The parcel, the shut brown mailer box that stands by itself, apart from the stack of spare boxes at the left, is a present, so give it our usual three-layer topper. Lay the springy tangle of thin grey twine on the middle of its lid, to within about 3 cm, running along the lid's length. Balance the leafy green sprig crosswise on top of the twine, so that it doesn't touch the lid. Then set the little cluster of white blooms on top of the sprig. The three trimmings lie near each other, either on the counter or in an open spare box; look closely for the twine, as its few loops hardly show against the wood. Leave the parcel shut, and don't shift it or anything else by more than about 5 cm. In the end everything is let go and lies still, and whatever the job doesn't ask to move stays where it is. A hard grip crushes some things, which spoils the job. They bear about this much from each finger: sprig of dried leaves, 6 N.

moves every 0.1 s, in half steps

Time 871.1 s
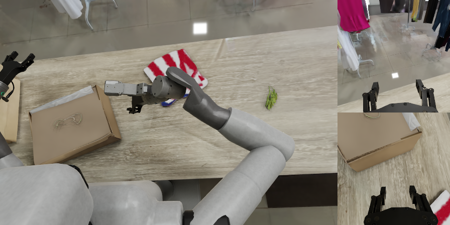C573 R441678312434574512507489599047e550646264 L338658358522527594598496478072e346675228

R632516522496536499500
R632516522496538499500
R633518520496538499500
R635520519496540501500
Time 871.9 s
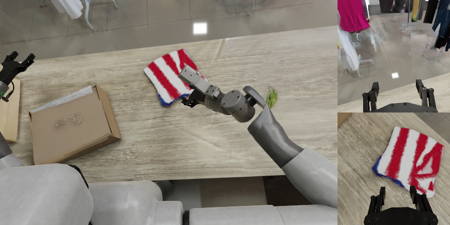C573 R494683322447571546562496578050e572613229 L338658358522527594598496478072e346675228

R644532504492546499505
R647536498492544497500
R643530498494548501500
R640520503495550503500e491474470
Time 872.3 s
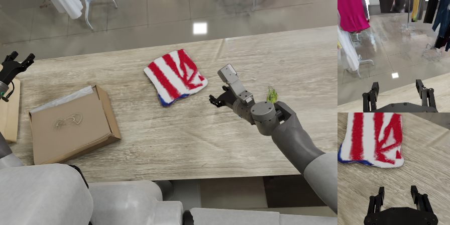C573 R523689323464573558585500552053e568588227 L338658358522527594598496478072e346675228

R632520502497550506500e497490471
R628516503499552508500
R625516496497550506500
R621516496497550506500
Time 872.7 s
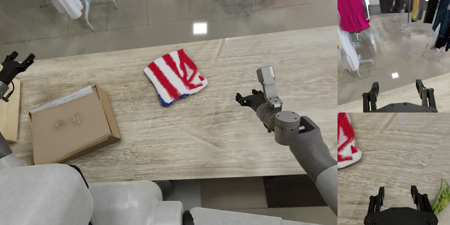C573 R549693323484573566598506517053e568586223 L338658358522527594598496478072e346675228

R615516495499550506500e505510483
R609518491499548506500e507516483
R589514494501540508500
R574510495501534506500
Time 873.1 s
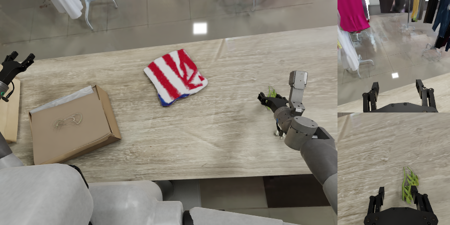C573 R571696321503574567598511484053e568588221 L338658358522527594598496478072e346675228

R550508495499524504500
R531506498500514502500
R514502501500508502500
hold
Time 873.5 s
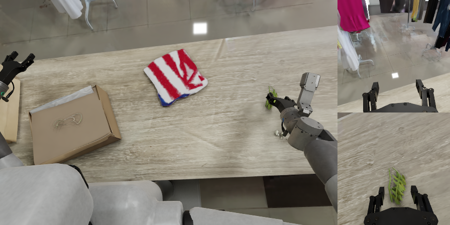C573 R577697320509574566596512474053e569589221 L338658358522527594598496478072e346675228

R495500503
R495500503
R495498503
R498498502
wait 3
R499512506
R500524512
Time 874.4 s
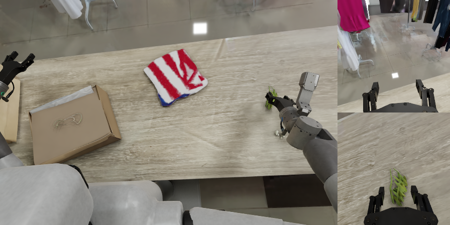C573 R576698321508574567596513474053e569591222 L338658358522527594598496478072e346675228

R503536515502502500500
R503542515
R502542509
R503534507
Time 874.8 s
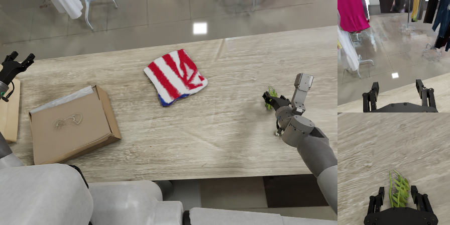C573 R576706324509573567595513473053e572598224 L338658358522527594598496478072e346675228

R504530503
R504528503
R504518501500500498473
R502506498500502498473
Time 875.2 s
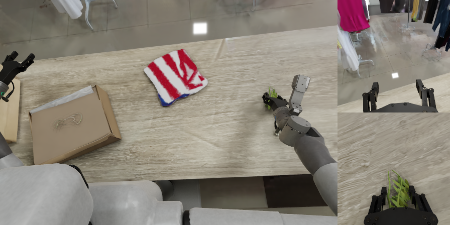C573 R577709325509573568595513473037e572602225 L338658358522527594598496478072e346675228

R503502496498500500483
R501502496
R504500499
R504500499
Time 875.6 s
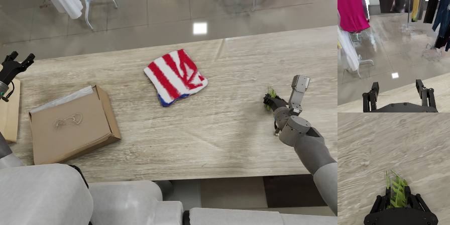C573 R576710325509574567595513473027e572602225 L338658358522527594598496478072e346675228

hold
hold
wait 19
R500486500
R500474500
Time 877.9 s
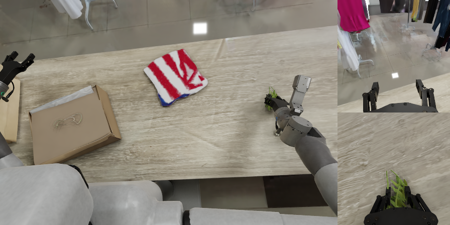C573 R577708324509574567596512473027e572600225 L338658358522527594598496478072e346675228

R497458504
R497448506
R497454506
R497466504
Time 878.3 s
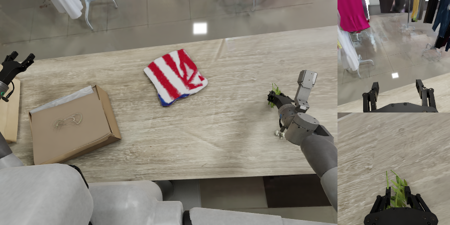C573 R577700324509574567596512473027e571595223 L338658358522527594598496478072e346675228

R495482503
R497492504
R498498502
R498498502
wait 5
R485494503500498500500
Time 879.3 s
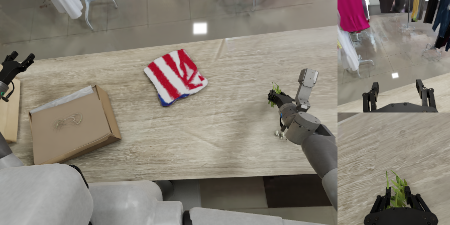C573 R576699325509574567596513473027e570593222 L338658358522527594598496478072e346675228

R468490508500496500500
R442482516500490500500
R427478519500486500500
R408470524500482500500
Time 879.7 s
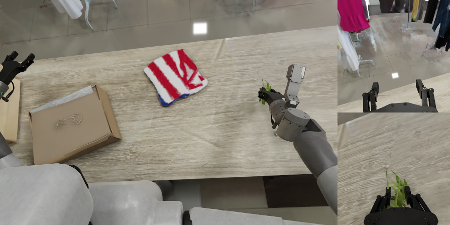C573 R565695327505574567597512480027e570594222 L338658358522527594598496478072e346675228

R394466525498480500500
R383464527500480502500
R383464529500478502500
R381464527500478500500
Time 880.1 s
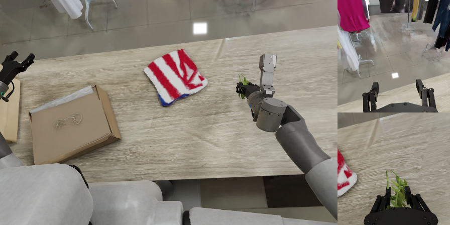C573 R543689332496576565599512493027e572599224 L338658358522527594598496478072e346675228

R381462527502480500500
R380464523502478502500
R380464521499478504500
R380462521500480502500
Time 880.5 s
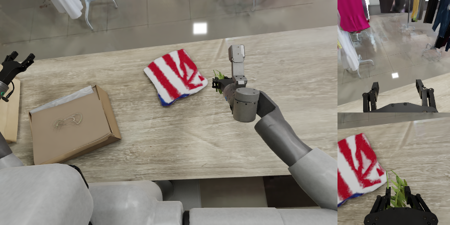C573 R520683335487577562599511507027e573614230 L338658358522527594598496478072e346675228

R376460520501482504500
R375462516501480504500
R377462514501480504500
R376464512501480504500
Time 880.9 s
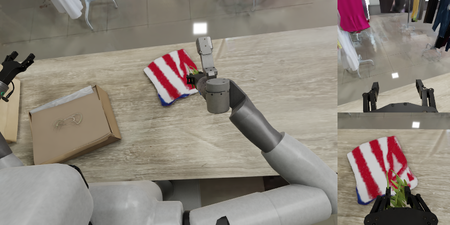C573 R496677338478578559597512520027e567635243 L338658358522527594598496478072e346675228

R376466510501480504500
R377468504499482504500
R378470500500482502500
R376472498500482502500
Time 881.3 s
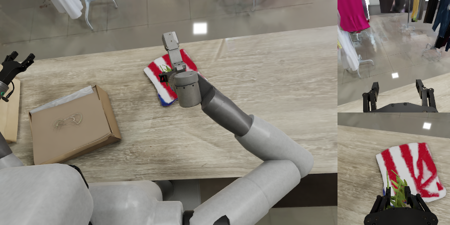C573 R471671338470578555594514532027e555644260 L338658358522527594598496478072e346675228

R379474494499482504500
R380474488499484504500e444480575
R381476484498486502500e442468575
R384478481500484500500
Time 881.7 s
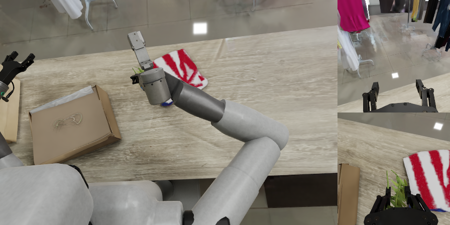C573 R447667335462578550589516542027e542642275 L338658358522527594598496478072e346675228

R382480476500484502500
R384486469500486502500e429474554
R384488465499488504500e432462551
R390490458500488502500
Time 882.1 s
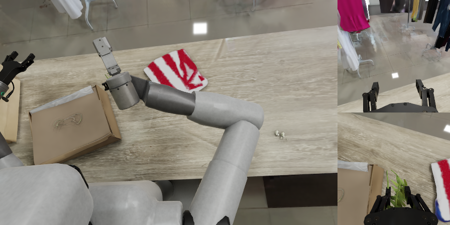C573 R424664328456577546585519549027e528638285 L338658358522527594598496478072e346675228

R391492454498490502500
R392496444498492502500
R395498438499492504500e424466529
R400502433499492504500e427464523
